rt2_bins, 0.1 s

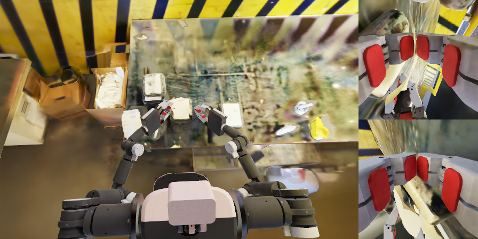R 622 -119 44, 71 52 -48, -56 1 -83, 12. L 636 53 101, 74 -59 -32, 39 -2 92, 10. Camera 72 30 1251, 36 -2 -93, -5 -100 0

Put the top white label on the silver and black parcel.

0 128 128 128 128 128 128 226 128 128 127 128 128 128 232
